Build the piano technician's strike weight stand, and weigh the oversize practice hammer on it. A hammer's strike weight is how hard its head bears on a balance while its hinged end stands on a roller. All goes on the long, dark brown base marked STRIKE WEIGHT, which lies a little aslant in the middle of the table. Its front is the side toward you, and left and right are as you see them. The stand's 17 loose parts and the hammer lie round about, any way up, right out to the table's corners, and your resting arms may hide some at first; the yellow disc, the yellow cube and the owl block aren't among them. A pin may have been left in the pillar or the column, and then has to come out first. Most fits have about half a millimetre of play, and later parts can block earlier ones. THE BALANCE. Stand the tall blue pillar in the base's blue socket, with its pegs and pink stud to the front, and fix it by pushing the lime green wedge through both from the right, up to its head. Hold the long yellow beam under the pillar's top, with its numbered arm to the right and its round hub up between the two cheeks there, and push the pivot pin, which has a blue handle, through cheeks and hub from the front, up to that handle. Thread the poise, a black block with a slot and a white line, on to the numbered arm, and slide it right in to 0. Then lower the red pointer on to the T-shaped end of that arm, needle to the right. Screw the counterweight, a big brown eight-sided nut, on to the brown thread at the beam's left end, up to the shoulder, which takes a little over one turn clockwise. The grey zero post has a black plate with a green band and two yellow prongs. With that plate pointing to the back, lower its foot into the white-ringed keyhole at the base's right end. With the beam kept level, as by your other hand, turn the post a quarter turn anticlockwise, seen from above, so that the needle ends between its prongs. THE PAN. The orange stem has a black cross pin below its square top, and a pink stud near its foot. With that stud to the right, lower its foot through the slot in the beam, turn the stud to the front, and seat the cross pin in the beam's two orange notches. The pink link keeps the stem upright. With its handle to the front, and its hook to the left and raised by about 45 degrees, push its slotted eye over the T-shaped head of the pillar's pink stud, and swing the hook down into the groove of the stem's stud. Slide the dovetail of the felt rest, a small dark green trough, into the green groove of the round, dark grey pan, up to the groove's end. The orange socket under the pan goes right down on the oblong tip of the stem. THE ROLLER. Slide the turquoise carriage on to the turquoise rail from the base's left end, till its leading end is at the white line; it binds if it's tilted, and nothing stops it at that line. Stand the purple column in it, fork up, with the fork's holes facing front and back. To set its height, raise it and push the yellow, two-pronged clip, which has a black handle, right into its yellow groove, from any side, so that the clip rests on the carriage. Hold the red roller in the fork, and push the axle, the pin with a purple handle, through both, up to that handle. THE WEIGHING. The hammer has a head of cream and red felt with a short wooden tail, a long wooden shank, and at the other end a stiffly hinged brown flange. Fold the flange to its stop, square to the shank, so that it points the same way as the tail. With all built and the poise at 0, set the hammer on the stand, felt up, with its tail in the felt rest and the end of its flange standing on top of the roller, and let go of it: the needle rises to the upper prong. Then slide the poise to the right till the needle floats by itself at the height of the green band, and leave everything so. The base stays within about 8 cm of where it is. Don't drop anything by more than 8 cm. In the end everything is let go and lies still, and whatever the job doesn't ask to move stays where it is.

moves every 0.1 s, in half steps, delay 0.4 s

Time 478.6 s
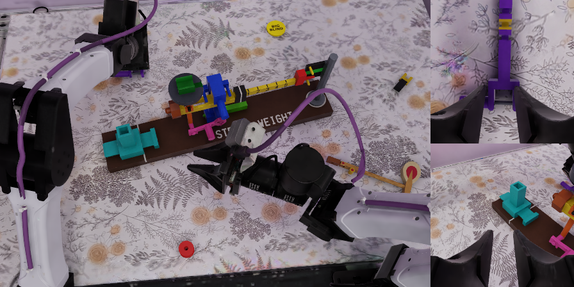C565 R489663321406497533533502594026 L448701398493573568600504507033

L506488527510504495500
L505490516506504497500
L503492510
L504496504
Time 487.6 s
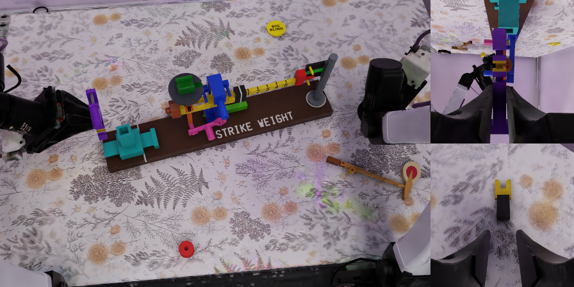C565 R604698375562538569574503433032 L448663337560579514472504596014

L516494505497498488490
L516486503497500488490
L514488501495500490490
L514488499495500490490
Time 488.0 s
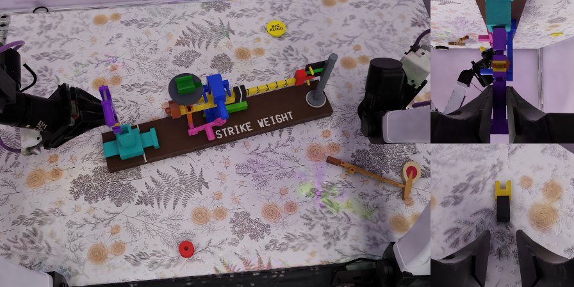C565 R604698375562538569574502433032 L452666340563576517474500596014

L516488499493500489490
L514488497495500490490
L510488499495500492490
L506488499
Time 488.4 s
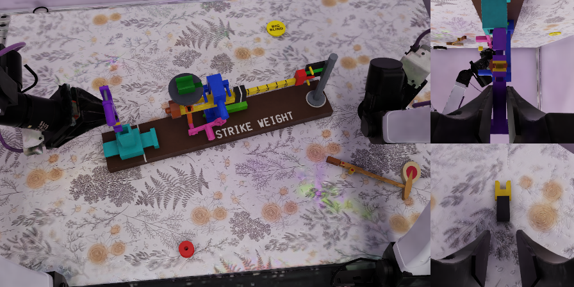C565 R605698375562538569574502433032 L452666341564575519473499596014

L502490498
L500492502
L498492504
L498494504
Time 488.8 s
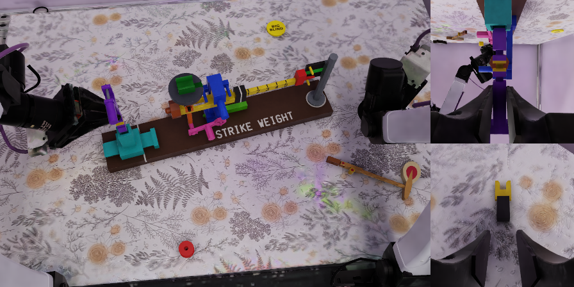C565 R605698375562538569574502433032 L454666341567573517473502596014

L498496504
hold
hold
R509506507
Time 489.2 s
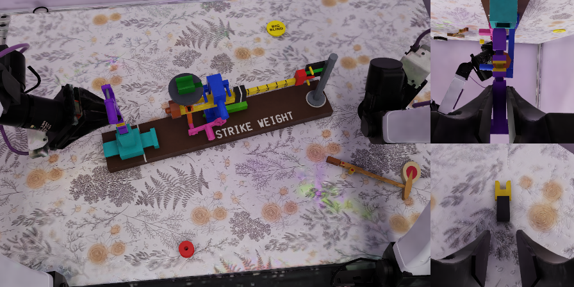C565 R605698375562538569574502433032 L455665340568572516473504596014

R515510515500498498500
R517512517
R514510519
R506504523
R504500524504494502500
R500500522504494502500
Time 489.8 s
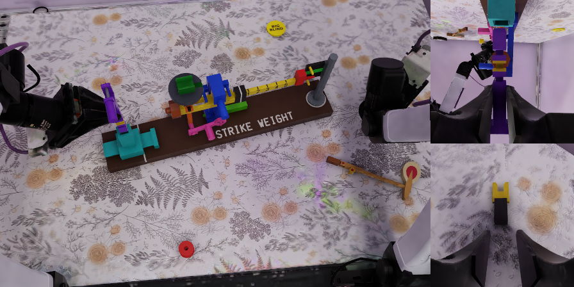C565 R606699375563538568573501432032 L455665340568572516473504596014

R498502520502492502500
R498504518500492502500
R498504518500492502500
R499504516500492502500
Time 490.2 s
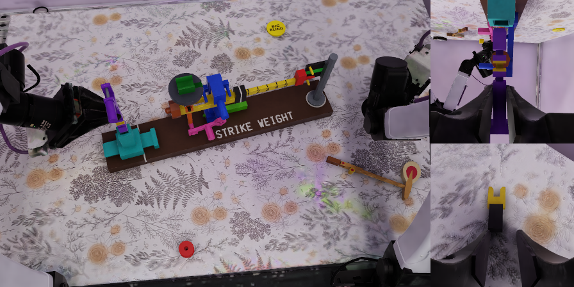C565 R609700377564537567572501431032 L455665340568572516473504596014

R495504514502492504500
R491502511502492504500
R489502509500492504500
R489502509500494504500
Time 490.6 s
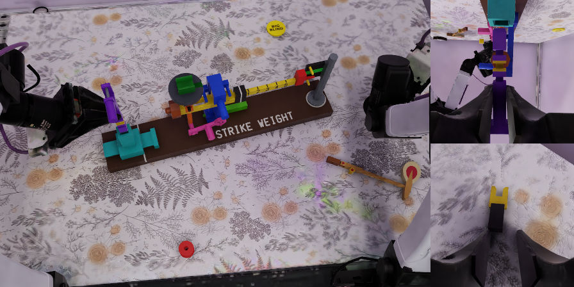C565 R611701379564537567572501431032 L455665340568572516473504596014

R489502509500494502500
R491502507500494502500
R492504501498496502468
R494504499500496502468
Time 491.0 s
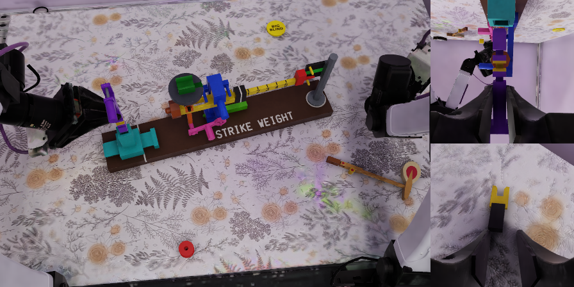C565 R611701379564536568572501431032 L455665340568572516473504596014

R496502500500498500480
R498502498498498500486
R498502498498500500486
R498502498500500500486
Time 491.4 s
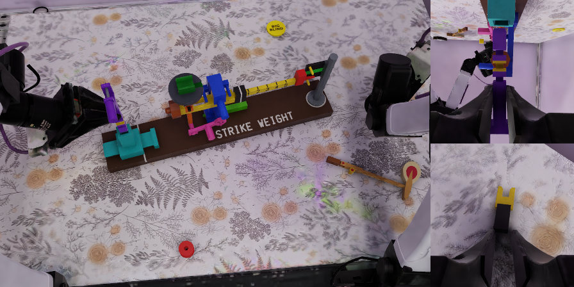C565 R610701381562537569574502433018 L455665340568572516473504596014

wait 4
R498480498
R498458496
R498416496497496490490
R498372498494494477490
R494322495494490457490
R493292489491488441490
R487286469484490430490
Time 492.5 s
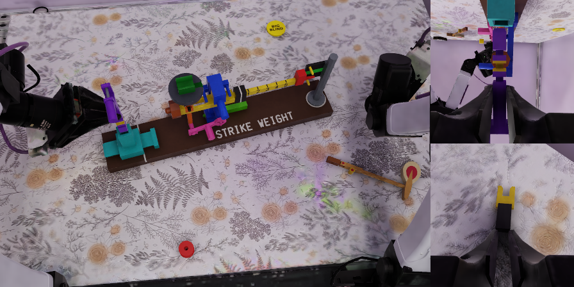C565 R610700380562538569574501433015 L455665340568572516473504596014

R486290449478494424493
R478302430474498424500
R471312415473500423500
R500500500500500500500
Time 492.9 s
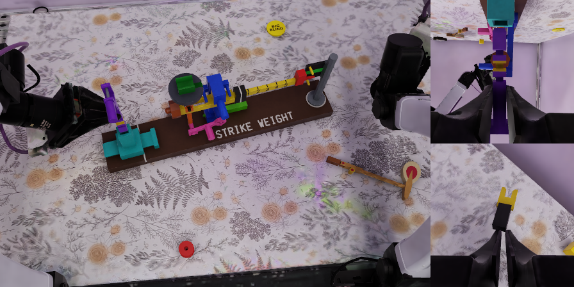C565 R608678381561528574579488440004 L454665340567572516473503596014

R500500500500500500500
R513536511499504510500
R498502496
R493474493508498503500
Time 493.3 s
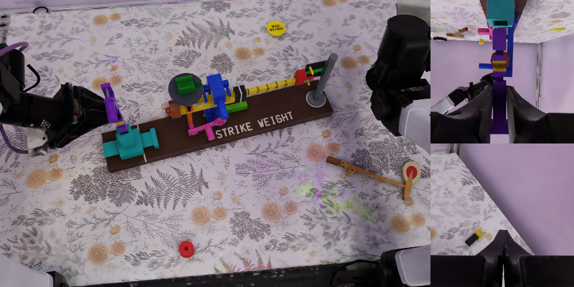C565 R601649375561512578575460448000 L454665340567572516473503596014

R497476494508500503500
R497478494506500503500
R497480494506500501500
R497482494
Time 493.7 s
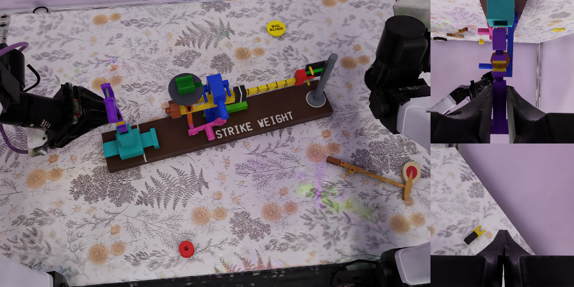C565 R602654376562515577575459448000 L454665340567572516473503596014

R498490496
hold
R502504498
R502506498
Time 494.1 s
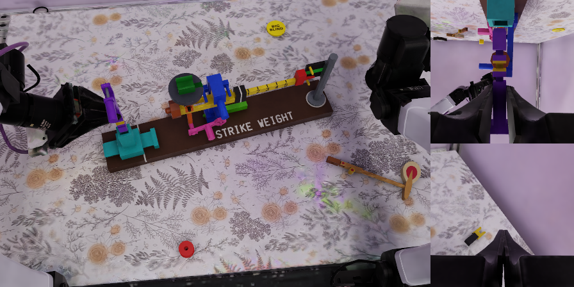C565 R602652376562514578575460448000 L454665340567572516473503596014

R502504498
R512486495506504505500
R525468494513508507500
R547428486529514515500
R566392482544520522500
R586352475560526531514
R593326474573526538507
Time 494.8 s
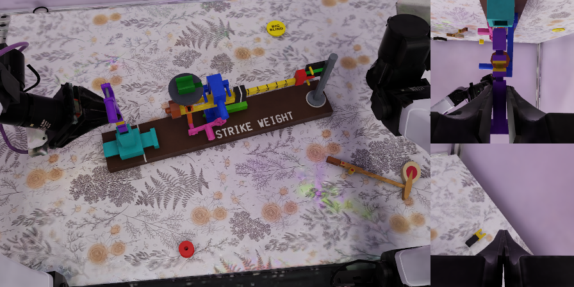C565 R602651375561513578576461447000 L454665340567572516473503596014

R588324476584526549511
R586334479590524556500
R569376510588520570516
R557416535587518582512
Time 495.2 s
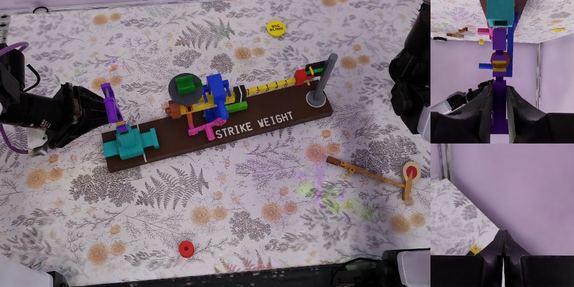C565 R611637372569504573572480433005 L454665340567572516473503596014

R534494575573516589519
R517568606556516595512
R502642613530518589513
R493678606513524581506
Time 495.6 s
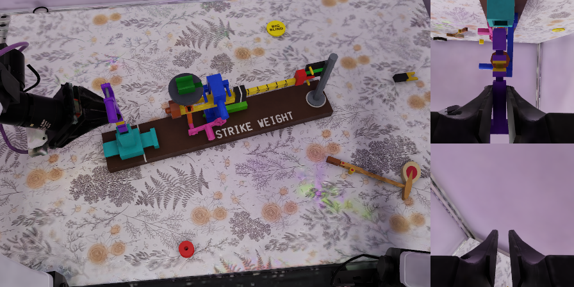C565 R624610368579491560560533427018 L454665340567572516473503596014

R481690581500528568500
R472688564493532560500
R466688539482534547500
R466688523475536536500
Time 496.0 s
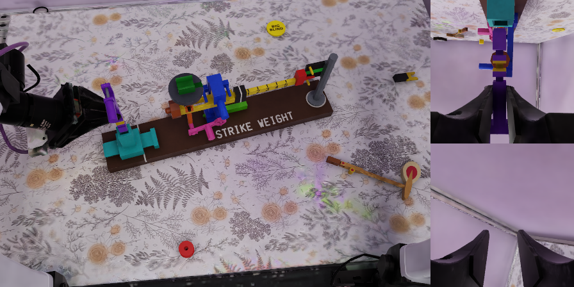C565 R626614384584508554532573439036 L454665340567572516473503596014

R466680501466534523500
R467672487459532514500
R468652473455528504500
R473634466454526496500
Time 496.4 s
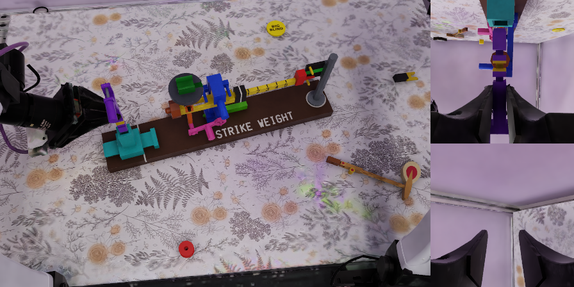C565 R620642397583535544503576435038 L454665340567572516473503596014

R476616456451520490500
R476602454449516486500
R478590448447510481500
R481582446446506477500
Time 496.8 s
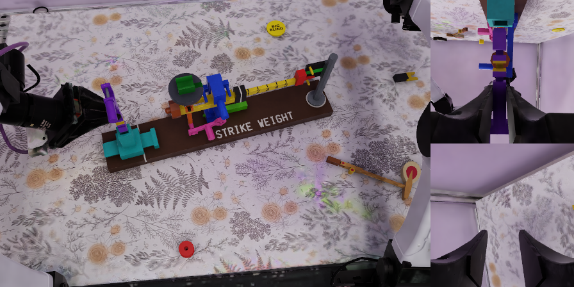C565 R612667399582550528487564424038 L454665340567572516473503596014

R481574440442502475500
R481568442440498473500
R481558442436492470500
R481552438432488470500
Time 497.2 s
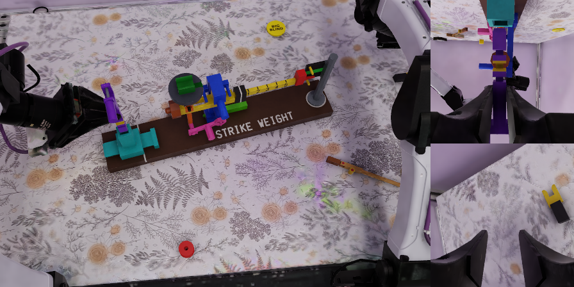C565 R605682397584553515484549414038 L454665340567572516473503596014

R495538441438486471500
R511526447444486473500
R534514457456492476500
R549512464464494479500
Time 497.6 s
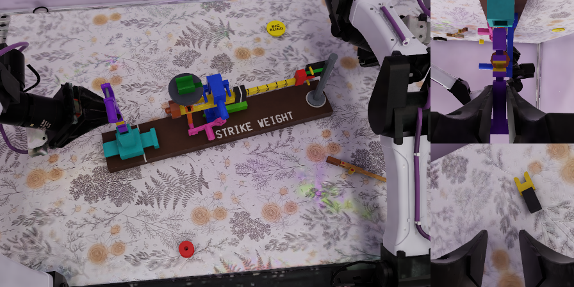C565 R599693392587549505489530405038 L454665340567572516473503596014

R549514468467496483500
R545516470469496485500
R534506477477496486500
R526502480479496486500
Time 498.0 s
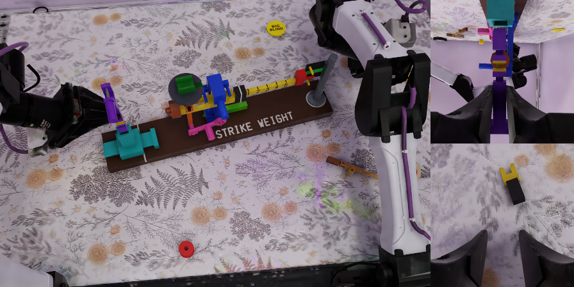C565 R596697389589545503495517402038 L454665340567572516473503596014

R522500482481496486500
R521496484483496486500
R519498484483498488500
R515502483485498493500
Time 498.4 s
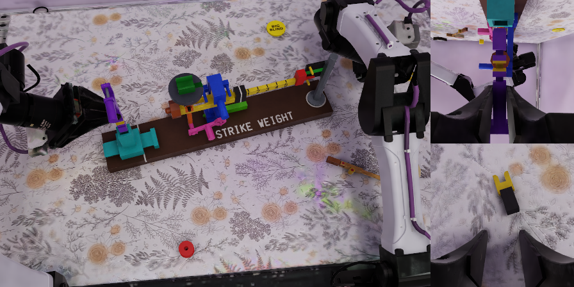C565 R600699387590543501495511401038 L454665340567572516473503596014

R511506485486500495500
R505506492494500499500
R500504496
hold
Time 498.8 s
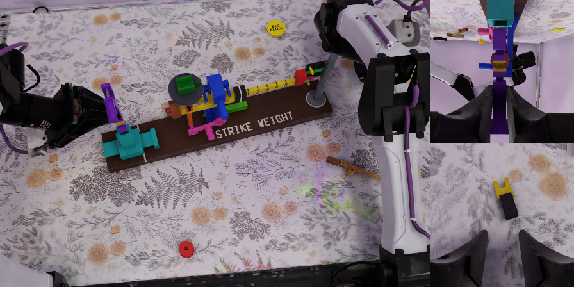C565 R601698386592540501498507400038 L454665340567572516473503596014

hold
hold
R512506501
R522508502
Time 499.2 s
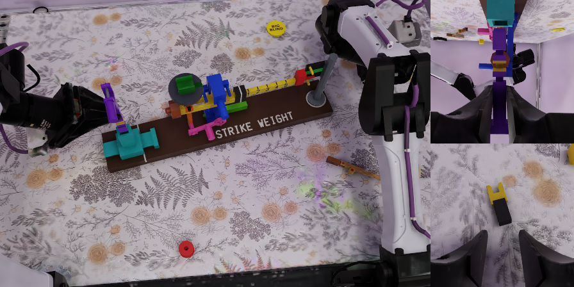C565 R603698385593538499498503400038 L454665340567572516473503596014

R524506506
R525492514510500503500
R523494514512500505500
R521496512511502507500
R519498514511502507500
